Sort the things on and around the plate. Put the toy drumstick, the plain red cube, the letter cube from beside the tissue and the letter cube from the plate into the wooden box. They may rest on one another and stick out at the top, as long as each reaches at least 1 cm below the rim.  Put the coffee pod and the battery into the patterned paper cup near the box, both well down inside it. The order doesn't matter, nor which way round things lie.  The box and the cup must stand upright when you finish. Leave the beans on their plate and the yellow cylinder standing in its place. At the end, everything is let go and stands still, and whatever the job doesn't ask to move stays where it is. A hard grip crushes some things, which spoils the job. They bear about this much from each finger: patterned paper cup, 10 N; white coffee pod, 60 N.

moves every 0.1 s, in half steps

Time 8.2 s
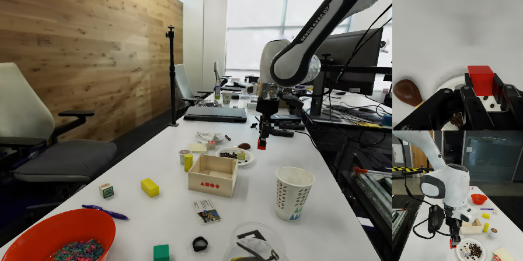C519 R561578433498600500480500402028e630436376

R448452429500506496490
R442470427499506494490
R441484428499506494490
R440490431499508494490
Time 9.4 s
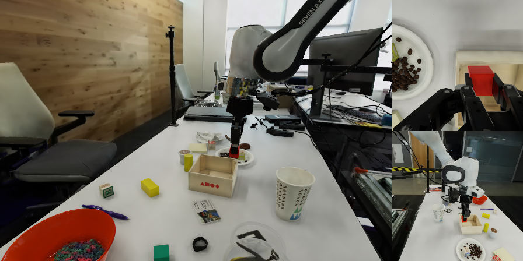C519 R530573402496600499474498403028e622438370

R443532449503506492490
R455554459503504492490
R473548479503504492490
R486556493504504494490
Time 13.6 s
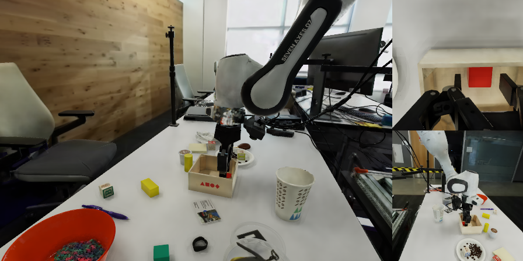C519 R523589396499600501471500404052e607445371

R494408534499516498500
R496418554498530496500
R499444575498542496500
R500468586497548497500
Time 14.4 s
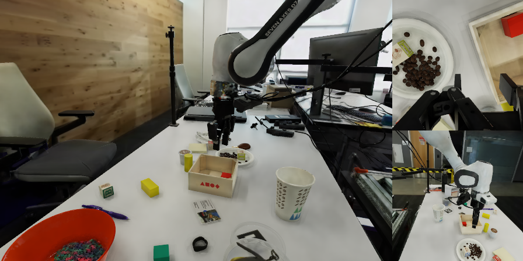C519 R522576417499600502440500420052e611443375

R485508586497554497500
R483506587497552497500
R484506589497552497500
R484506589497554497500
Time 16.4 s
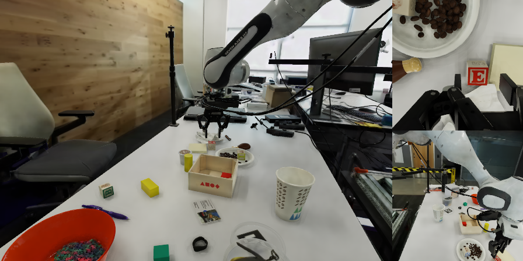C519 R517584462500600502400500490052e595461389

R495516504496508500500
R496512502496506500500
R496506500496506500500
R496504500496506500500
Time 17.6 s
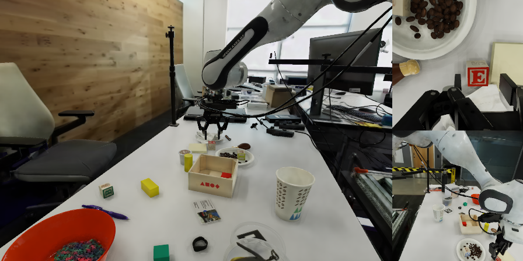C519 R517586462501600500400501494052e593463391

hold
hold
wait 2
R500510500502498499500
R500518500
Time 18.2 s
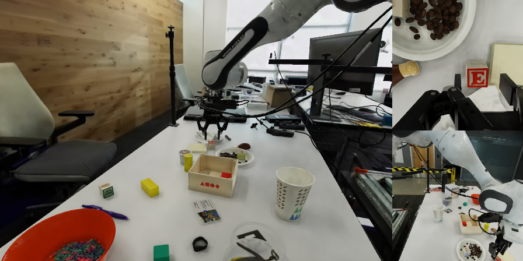C519 R517587462501600499400501494052e593463391

R500526500
R501528502503496501500
R500528504
R497520508
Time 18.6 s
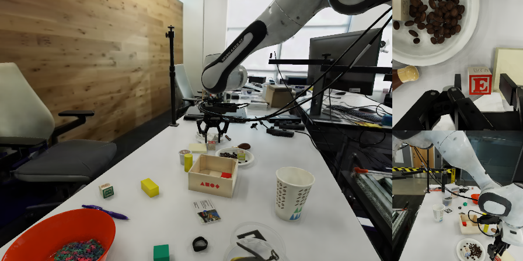C519 R517590461502600499400502494052e592465391

R497520508
R497520508
R494520507
R494516507
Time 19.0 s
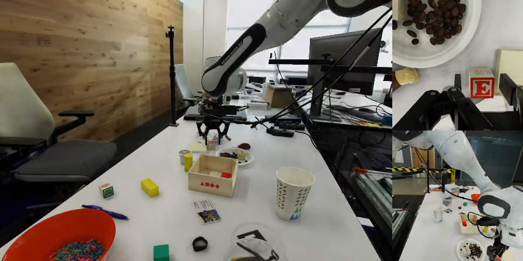C519 R518592461502600499400502494052e592466392

R494512507
R494508507
R494504507
R496504506
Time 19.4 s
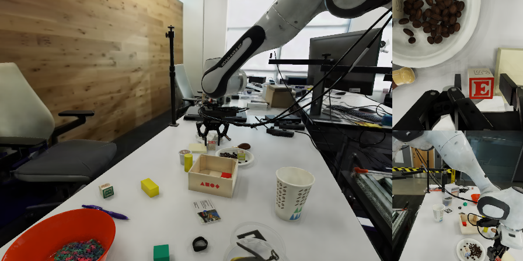C519 R517593462501600500400501493052e591466392

R499502503
hold
hold
hold
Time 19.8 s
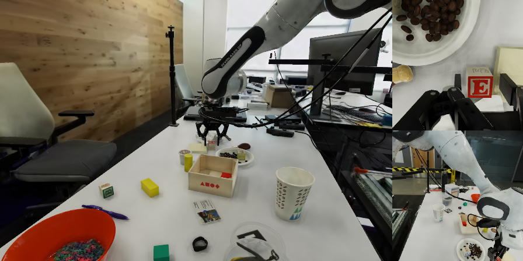C519 R516593462500600500400500492052e591466392

hold
hold
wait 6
R502498499500500500460
R502498499500500500460
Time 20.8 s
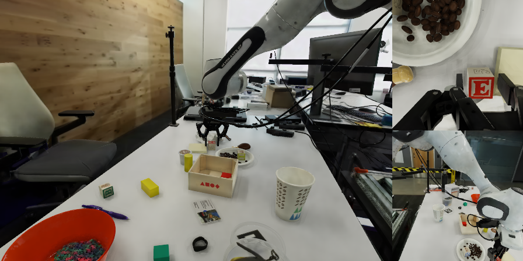C519 R517594462500600500400500492043e591466392

R502498499500500500460
R502498499500500500461
R502498499500500500470
R502496499500500500471
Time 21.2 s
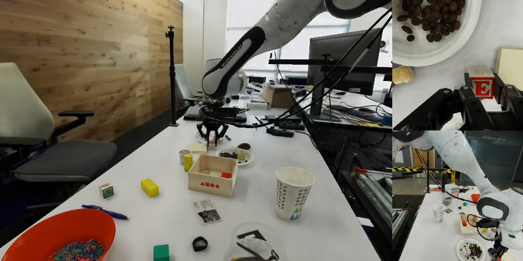C519 R517594462500600500400500492029e591466392

R502484490500500500471
R502472481
R502446479500496500490
R502424479499490498490
R503410472499476498490
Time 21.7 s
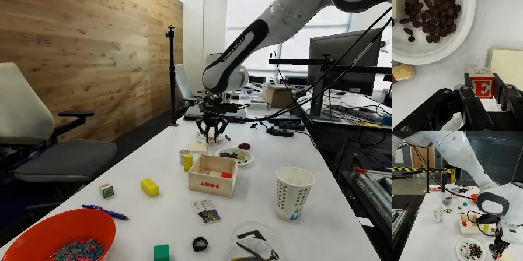C519 R515587461498600500401498489029e594463390

R508406465500462496490
R511418447499454494490
R509432430499450494490
R506454413499448494490
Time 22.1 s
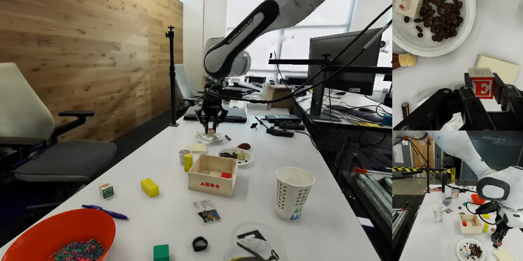C519 R514575454497600500405497468029e599456387

R505470405501448493490
R504484403501446493490
R503490406501446493490
R503494411502446495490
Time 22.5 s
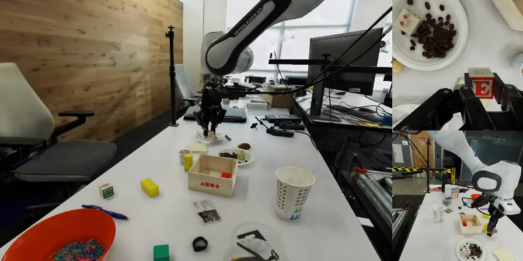C519 R513573439499600498418498443029e602451382

R500494414503448497490
R499494417505448497490
R497494418505448497490
R497494418506448499490
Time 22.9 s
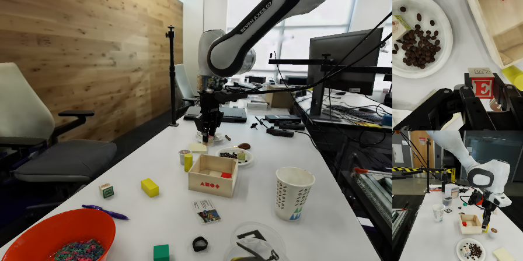C519 R511573425500600498435499424029e604449379

R495494418504448500490
R495494418504448500490
R494494419504448500490
R493500422504454500490
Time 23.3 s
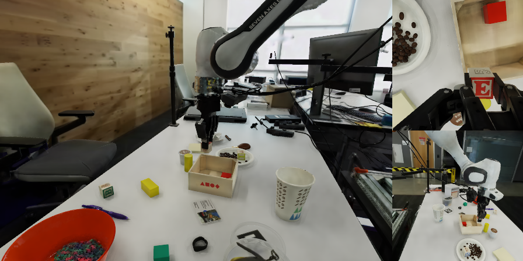C519 R510573412500600498455498411029e606447376

R493506422506460499490
R494528439506472499490
R493548457506484499490
R496542482504492500490
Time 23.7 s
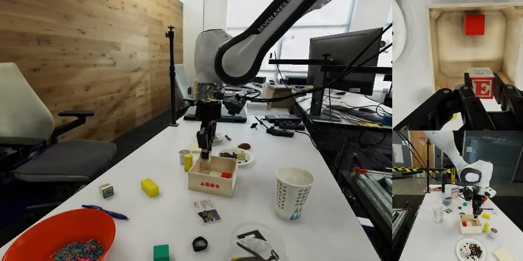C519 R509576399500600498471498404029e605446373

R492550502
R486554513
R483554515
R481550515
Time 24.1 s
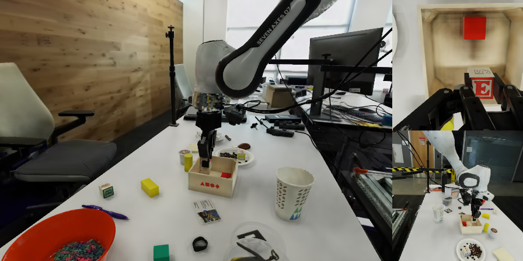C519 R510582398499600499471498404029e603448373

R480544514
R480536514
R478530515
R478528515
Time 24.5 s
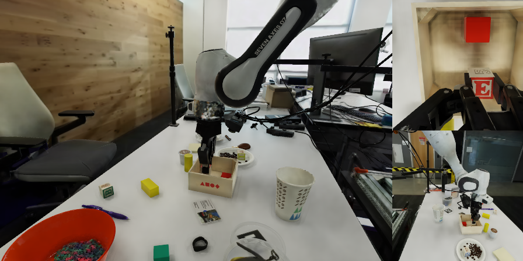C519 R510587399500600499471499404029e600450374

R478526515
R478528515
R475526514
R477522513
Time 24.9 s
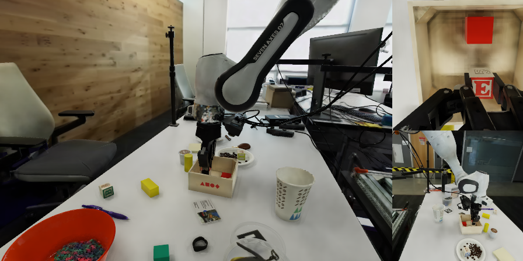C519 R510590399500600499471499404029e599452374

R477516513
R477512513
R477508513
R477508513
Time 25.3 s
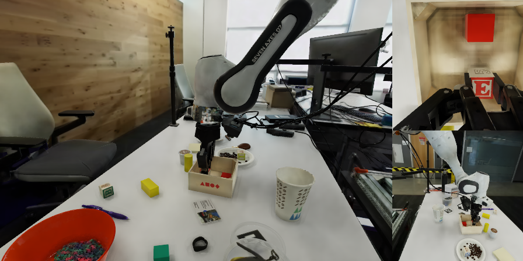C519 R509591399499600499471499404029e598452374

R482508513
R489508509
R496506506
R502500504
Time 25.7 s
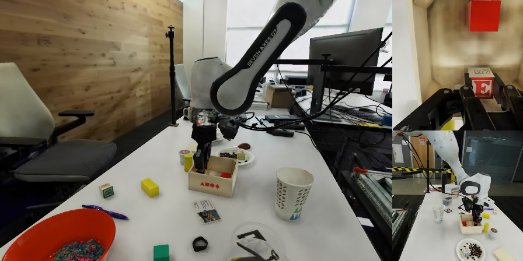C519 R506592400499600500473500404029e596454375

R505498502
R506494499
R506494499
R505496497
R505494497
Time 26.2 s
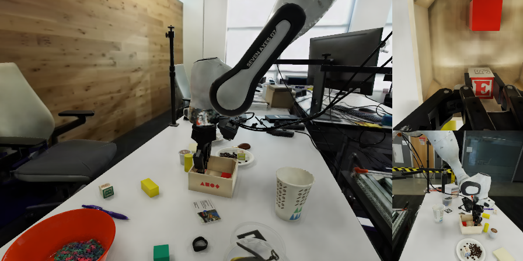C519 R506593401499600500472500404029e596454375

R505494497
R504494498
R504494498
R504494498
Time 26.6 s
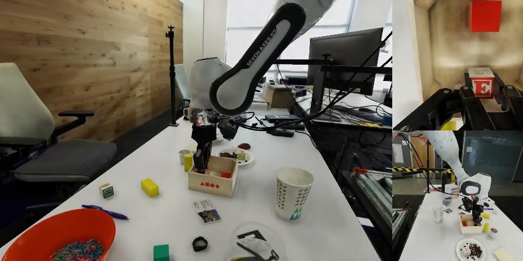C519 R506592401500600500472500404029e596454375

R502496499
hold
hold
hold
R504502498
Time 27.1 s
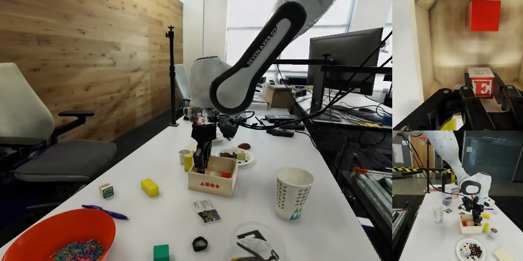C519 R506592401500600500472500404029e596454375

R504502498500500500522
R504500498500500500522
R504500498500500500522
R502500499500500500515
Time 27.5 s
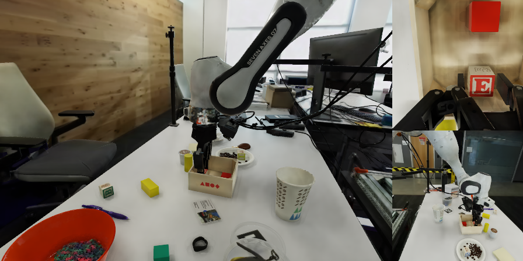C519 R507592401500600500472500404048e596454375

R505480497500500500506
R507462497
R513438499
R515420500
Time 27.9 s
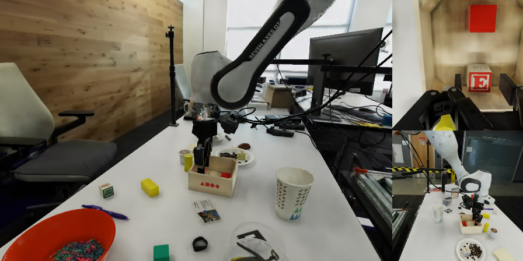C519 R507589400500600500472500404051e598452375

R531420514500498500500
R545428530500496500500
R558452548500492500500
R565474560500488500500
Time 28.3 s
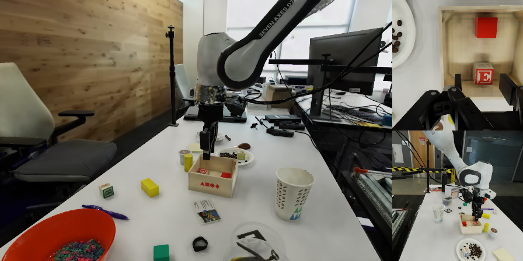C519 R512577404500600500472500404051e606446374

R569490568500486500500
R567498568500486500500
R561500566500486500500
R557498566499486503500
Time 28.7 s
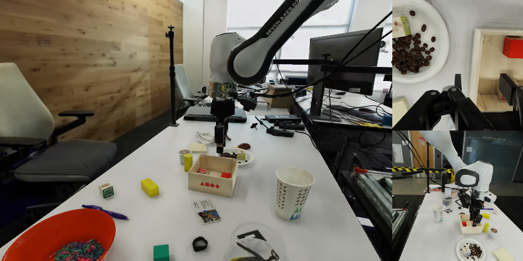C519 R522576413502600500476501403051e611444376

R555498567500486504500
R553498568500486504500
R551498567501486506500
R549498568501486506500
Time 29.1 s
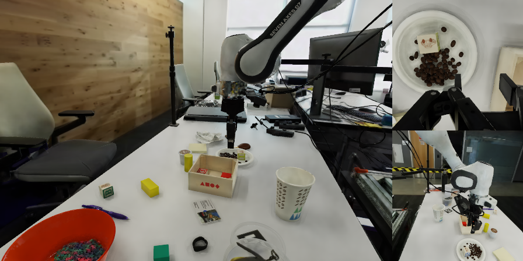C519 R531576423503600500481500402051e615442378

R548502566501486506500
R547506564501486506500
R531506548501490506500
R524512542502490508500
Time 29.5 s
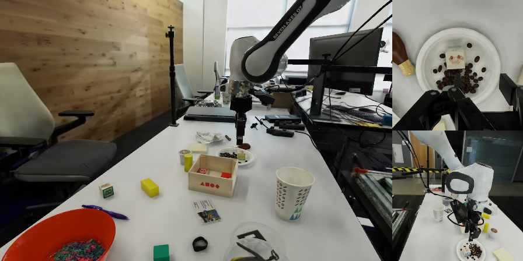C519 R540577433504600500486500401051e617441380

R517516536500490509500
R513520534500490509500
R510518531499492507500
R503522525501494506500
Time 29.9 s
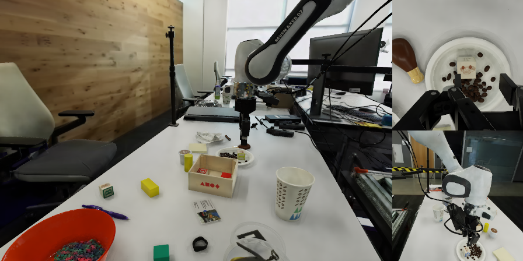C519 R545579437503600500489500401051e618441381

R494526520501496506500
R490528518501496506500
R488532517501496506500
R489532518501496506500
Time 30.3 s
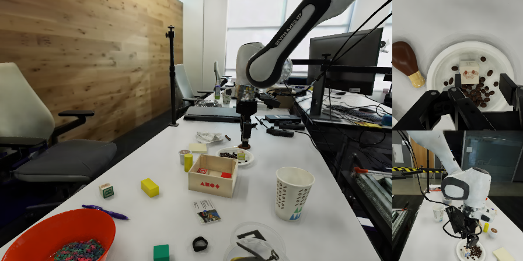C519 R546581437503600500490500401051e618442382

R490532520501498506500
R490528520499498507500
R487522519499498507500
R486516517501498506500
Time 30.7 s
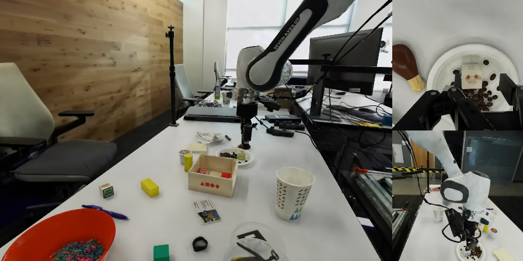C519 R547584438503600500490500401051e616443383

R483512516501498506500
R483510515501498506500
R483510515501498506500
R486510513501498506500
